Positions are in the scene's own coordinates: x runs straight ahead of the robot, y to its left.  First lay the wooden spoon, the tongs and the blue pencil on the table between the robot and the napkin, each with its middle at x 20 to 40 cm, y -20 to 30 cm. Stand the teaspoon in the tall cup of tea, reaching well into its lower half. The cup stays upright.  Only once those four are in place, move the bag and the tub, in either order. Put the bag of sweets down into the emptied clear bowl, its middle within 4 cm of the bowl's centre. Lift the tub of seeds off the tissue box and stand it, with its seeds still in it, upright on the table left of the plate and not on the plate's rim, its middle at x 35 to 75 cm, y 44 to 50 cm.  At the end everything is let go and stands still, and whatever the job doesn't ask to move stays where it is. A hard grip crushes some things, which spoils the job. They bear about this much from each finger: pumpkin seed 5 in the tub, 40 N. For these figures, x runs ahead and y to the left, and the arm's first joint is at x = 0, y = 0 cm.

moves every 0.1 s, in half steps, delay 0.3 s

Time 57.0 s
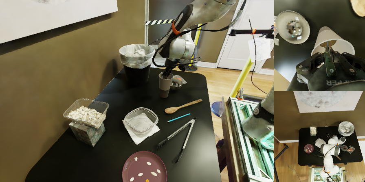C537 R546621445483598512446500416008e593480361

R504502495499500498489
R503502498499500498492
R503500498
hold
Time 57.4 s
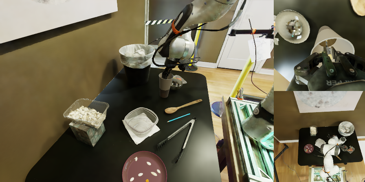C537 R546621445482598511446500416015e593480361

hold
hold
hold
hold
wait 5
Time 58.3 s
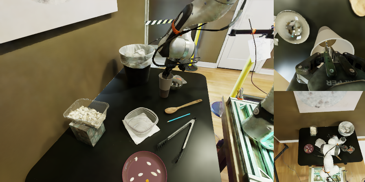C537 R546621445482598511447500415011e593480361

hold
R502478492500500500531
R504456488500500500531
R512412497501500502528
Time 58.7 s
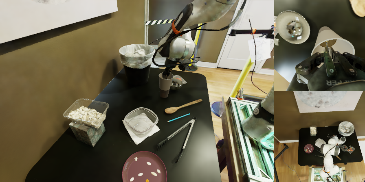C537 R546621445483598511447500415011e593479361

R517374503498500504519
R541376540493516504509
R563394568486532505500
R588444595485544503500
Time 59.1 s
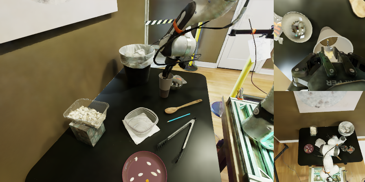C537 R548615446486598513447504415037e595478358

R597482615486548497500
R597518625488548493500
R594542632489548491500e433566579
R584572631489548491500e420586595
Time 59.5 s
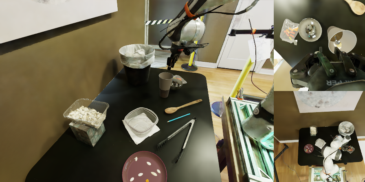C537 R558602456488599510434499425042e603473359

R575594628489550491500
R564610619490548492500
R555620613490546492500
R537614598491538494500
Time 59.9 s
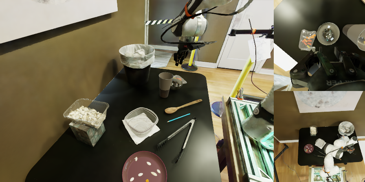C537 R577605472494600506418499443042e599479369

R523608584492532498500
R507584563494522502500
R495564547496514505500
R484540533498506508500
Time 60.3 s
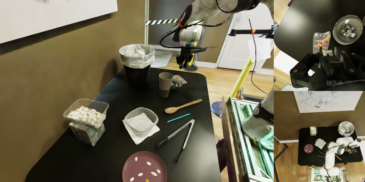C537 R589619486501600502407502463042e590492382

R477522523500504510500
R472512516500502510500
R473508513500502510500
R475508512500502510500
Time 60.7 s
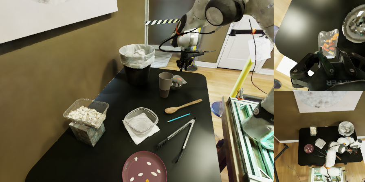C537 R593627491504600500405504469042e587501388

R476510511500502510500
R482512510500500507500
R490512510
R496508508
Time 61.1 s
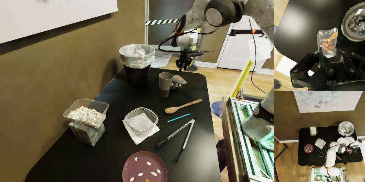C537 R591628491503600500405503470042e587501389

R498504504
hold
hold
hold
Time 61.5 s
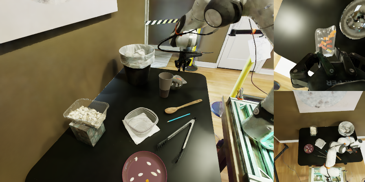C537 R589629493501600500404501471042e588502390

hold
hold
R501522504500498500540
R500544510500498500540
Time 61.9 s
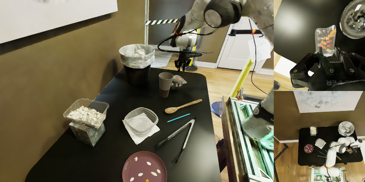C537 R589629493501600500404500471042e588503391

R502580511500498500540
R505610514502498499534
R507618514503498498525
R508616516505498497515
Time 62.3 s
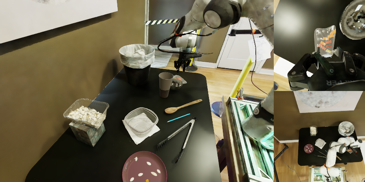C537 R589632493499600499405499470059e588505392

R507588510505500497506
R503560505
R502530506
R500510510506500498500
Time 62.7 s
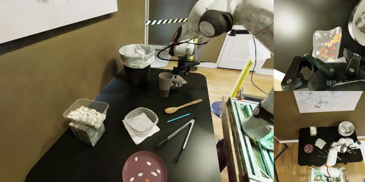C537 R589648492499600497405498469088e587513397

R501500512507500500500
R502496513507500500500
R502498511
R504498509
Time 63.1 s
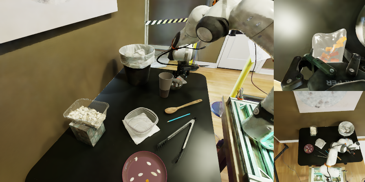C537 R589654491500600497405499469088e586518398

R503500508
R503502505
R502502503
hold
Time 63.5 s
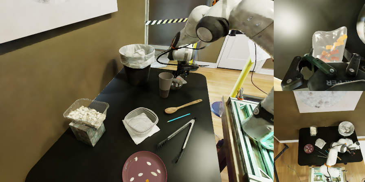C537 R589654492500600499405499469088e586518398

hold
hold
hold
R502500499499498498460
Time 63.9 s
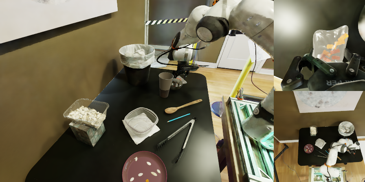C537 R589654493500600500405500469088e586518399

R502500499499498498460
R502500499499498498460
R502500499499500498460
R502500499499500498460
R502500499499500498460
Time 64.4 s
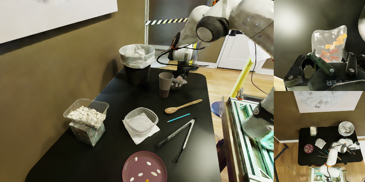C537 R589654493500600500405500469074e586518399

R508478494499500498460
R513454491
R529408490
R542364486
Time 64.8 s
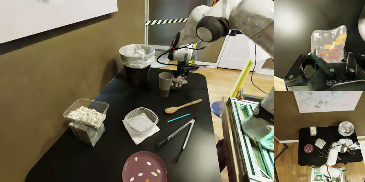C537 R589654493500600500405500469072e586517398

R541348439497496499490
R535346392495492503490
R521384331493488504490
R509418291492486503490
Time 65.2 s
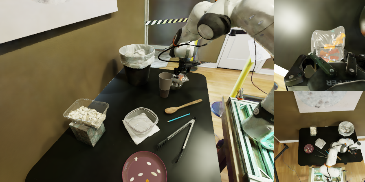C537 R594645496502600502405502469072e587512396

R500444271494486502490
R495458267497486502490e575358372
R487462270497484502490e594366378
R478460275496486505490
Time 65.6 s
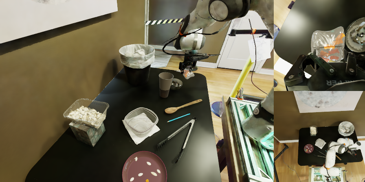C537 R597629480501600502407502464072e589495384

R463460281496488508490
R449462286497490509490
R432468292495488511490
R418476297495488511490
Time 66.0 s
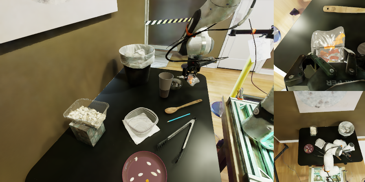C537 R594626452505600502411505455072e595480367

R398484310493488512490
R385490319492490510490
R372496336491490508490e553480486
R366498356492490506490e515494480
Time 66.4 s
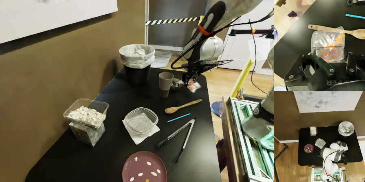C537 R584620427504600504415506448072e608470353

R365498379495492503490
R359496395497494502490
R351496405496494501490
R352498414498494497490
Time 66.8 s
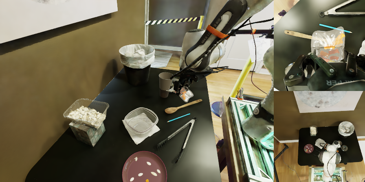C537 R563619404501600502420502441072e614467347

R352502421498494494490
R352506424500494493490
R356518426499494491490
R360526428499496491490
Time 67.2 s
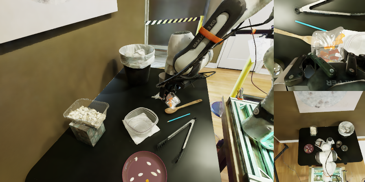C537 R540617388497600501424498435072e608469341

R383540437499500491490
R401550446500504493490
R430548461498506494490
R452540472497508495490e452542486
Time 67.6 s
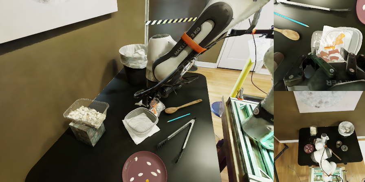C537 R517617375497600501429498430072e597476332

R474526486497508495490
R488512493495508496490
R498504497495508496490
R503500493495506496490
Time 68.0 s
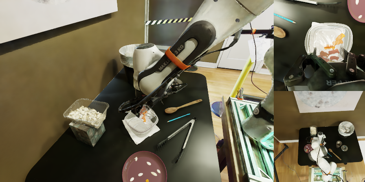C537 R506623369498600502429500429072e588483326

R504500492495506496490
R506500491495506496490
R503502493496506498490
R501504494
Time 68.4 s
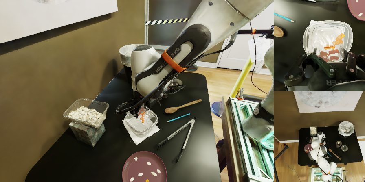C537 R505624369499600502429500430072e587485326

R501502497
hold
hold
hold
